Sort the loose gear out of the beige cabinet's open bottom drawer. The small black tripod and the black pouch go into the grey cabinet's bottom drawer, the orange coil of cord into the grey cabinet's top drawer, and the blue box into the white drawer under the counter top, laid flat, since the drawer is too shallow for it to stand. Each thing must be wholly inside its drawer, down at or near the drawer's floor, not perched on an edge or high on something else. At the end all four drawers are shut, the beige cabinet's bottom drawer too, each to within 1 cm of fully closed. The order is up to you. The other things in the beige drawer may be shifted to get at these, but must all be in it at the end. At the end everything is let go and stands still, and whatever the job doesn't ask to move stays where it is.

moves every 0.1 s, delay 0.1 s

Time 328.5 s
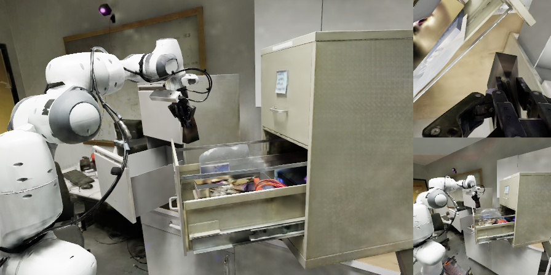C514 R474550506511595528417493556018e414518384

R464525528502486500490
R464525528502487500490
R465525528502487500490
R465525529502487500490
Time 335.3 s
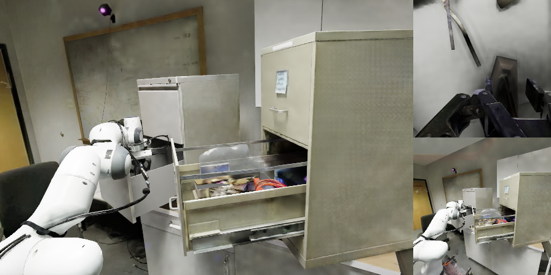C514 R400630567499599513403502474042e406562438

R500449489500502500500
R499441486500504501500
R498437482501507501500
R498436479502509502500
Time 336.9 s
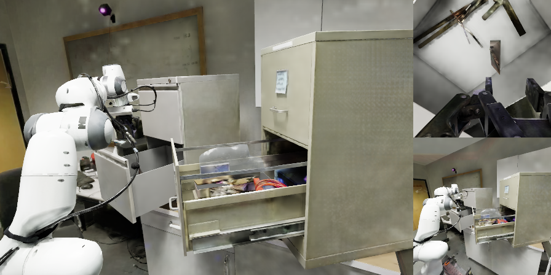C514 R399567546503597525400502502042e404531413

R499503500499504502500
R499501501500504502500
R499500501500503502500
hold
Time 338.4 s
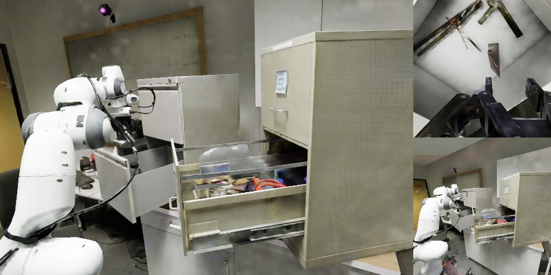C514 R397568544502597524401499510042e404529410

R487508449505513494500
R489509445505514493500
R490510444506515493500
R489512444506515493500
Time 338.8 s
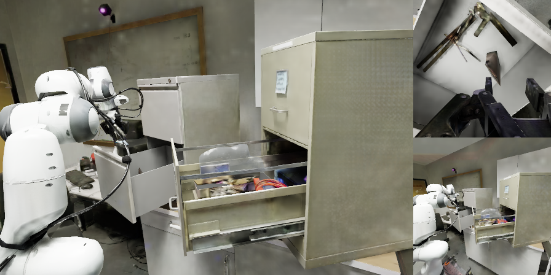C514 R391569532507596527403500524042e402522396

R489514445507515493500
R489514447507514493500
R491519449508514493500
R493523451508514493500
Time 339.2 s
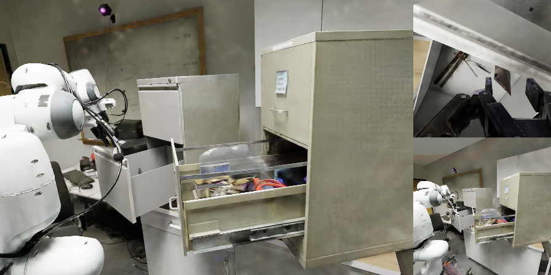C514 R386571518515595529408503540042e400517381

R495523458508512494500
R499529463508512494500
R502534466508512494500
R503535470508511494500
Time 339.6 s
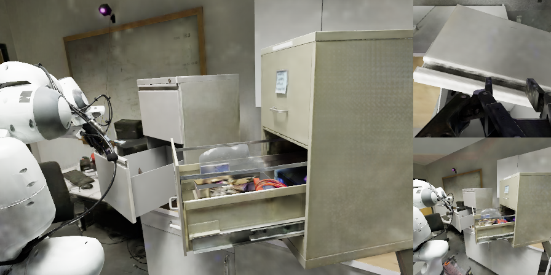C514 R383578506522593530416503553042e400515370

R505539473508511494500
R507540476509511495500
R509540478509510495500
R512536485508508495500
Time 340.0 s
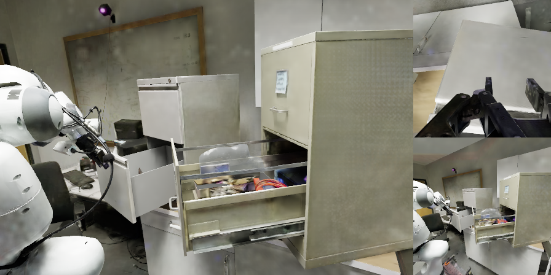C514 R384590498529591531424502565042e399515363

R515531490507507495500
R519522500506505496500
R522515509505503496500
R522507516505501496500
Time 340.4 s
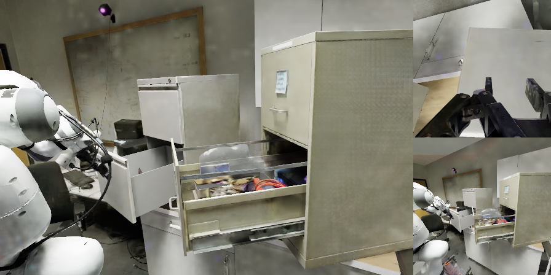C514 R388599495533589532430500572042e399515361

R521503521504499497500
R517503521503498497500
R514503521502497497500
R512502522501496497500
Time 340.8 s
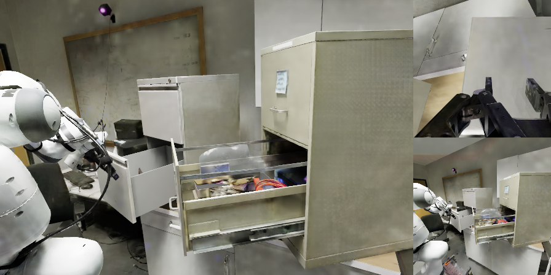C514 R395600498535588533433499574042e399515363

R511500523501496497500
R513500525501496497500
R515500527501495496500
R525499535502495495500
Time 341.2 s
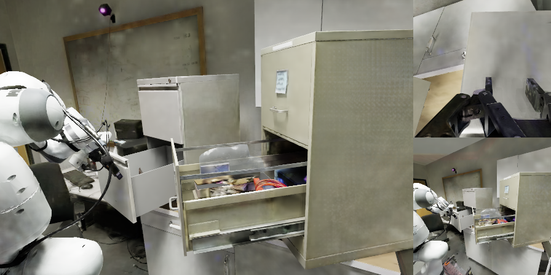C514 R397601500535588533434499575042e399515365

R534499544503495495500
R532499543503495495500
R536499547503495494500
R538499549504496493500
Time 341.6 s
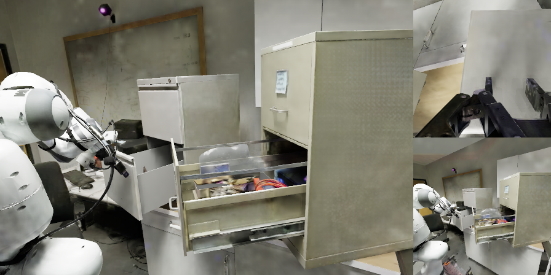C514 R403601506536587534433498574042e400515370

R536499547504496494500
R538499549504496494500
R540499550504496494500
R537499548504495494500
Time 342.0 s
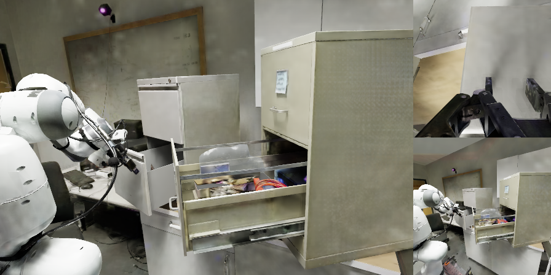C514 R412601515539584537433499575042e402516377

R538499549504495493500
R540499551504495493500
R537499548504495493500
R538499550504495494500
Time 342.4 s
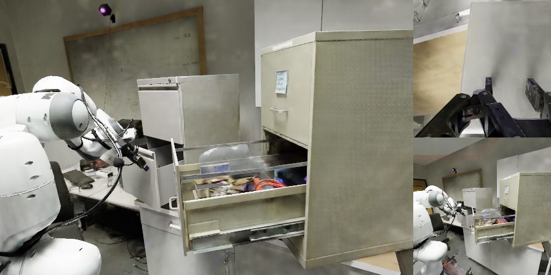C514 R423601525542582539433499574042e404518385

R539499551504496494500
R536499548504496494500
R538499550504495493500
R539499551504495493500
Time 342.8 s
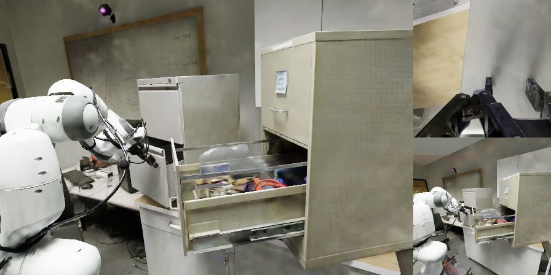C514 R431601533545579541434499575042e407520392

R536499548504495494500
R533499546503495494500
R531499543503495495500
R527499540502495495500
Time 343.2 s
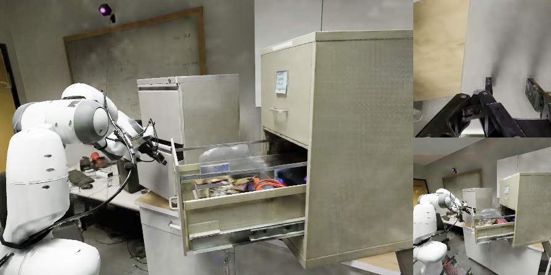C514 R440601542547577543434498575042e409523399

R524499537502495495500
R521499534501494496500
R519499533501494496500
R518499531501494496500
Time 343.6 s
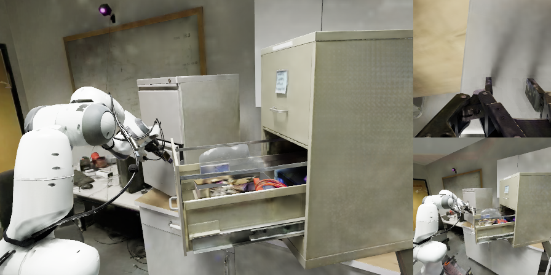C514 R446601547548576544434499575042e411526404

R516499530501495497500
R513499527501495497500
R511499525501495498500
R510499523501495498500
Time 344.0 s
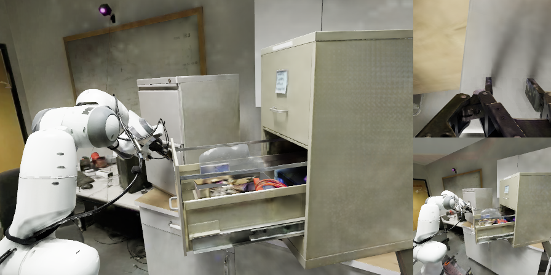C514 R450601551549575544433499575042e413528407

R510499522501495498500
R510499521501495498500
R500500500500500500500
hold
hold
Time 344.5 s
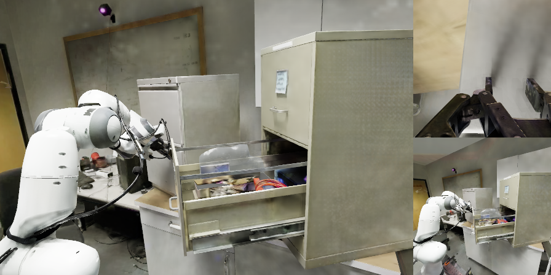C514 R451601552549575544434499575042e413528408

hold
hold
R497498497500499499540
R494497494500499499540
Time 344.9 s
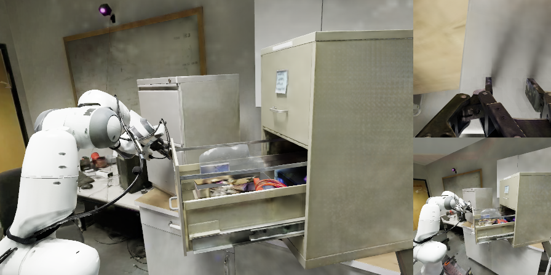C514 R451601552549576544434499575044e413528408

R484491485500499499538
R474486475499498499529
R471485471499498499520
R472481470498495496511
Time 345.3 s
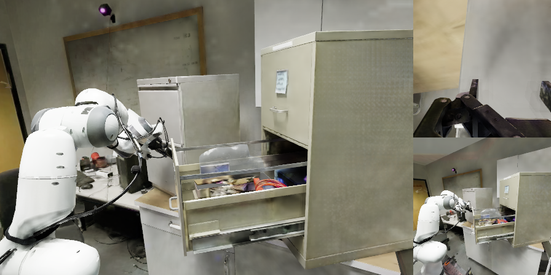C514 R448599551548575545433498575077e412527406

R476478471497493494500
R482474476496488490500
R488470481494483486500
R492467485493479483500
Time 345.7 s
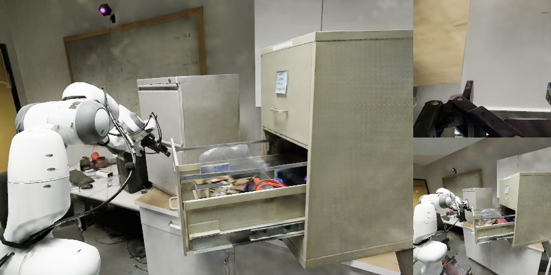C514 R442592545549573547429502570083e409523398

R493465489493478482500
R493465491493477482500
R492465493494476482500
R492465494494475482500
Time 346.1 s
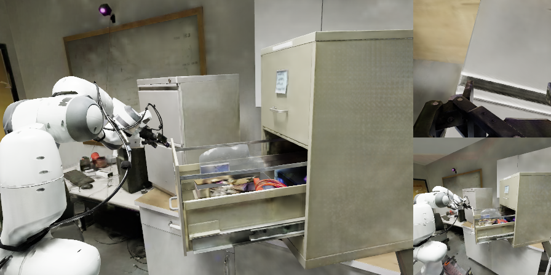C514 R441580543550569552419517556083e408520392

R493465495494475482500
R493465495494475481500
R493466495494475481500
R492466495494475482500
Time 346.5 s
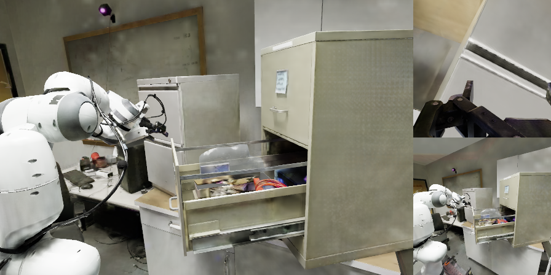C514 R441569543549564559413533537083e407518387

R492467495494476482500
R492467495494476482500
R492467496494476482500
R492466497494476482500
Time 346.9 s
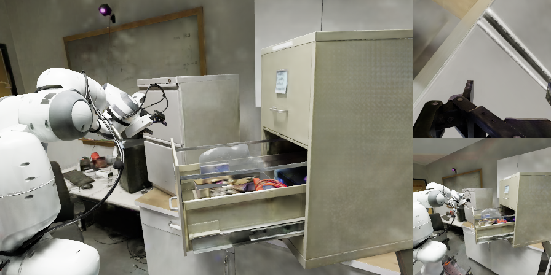C514 R440556542545558567415551513083e406517382

R493466498494477482500
R493465500495477481500
R494463503496478481500
R494461505496478480500
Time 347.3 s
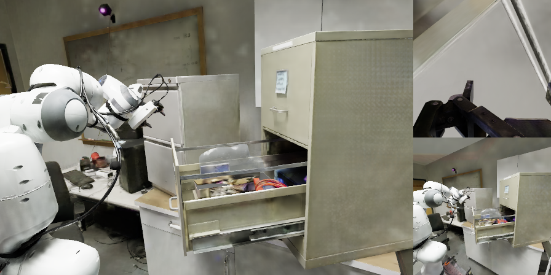C514 R439547542541555572422563496083e406516379

R495460508497478480500
R494460509497478480500
R494460510497478480500
R493460511497478479500
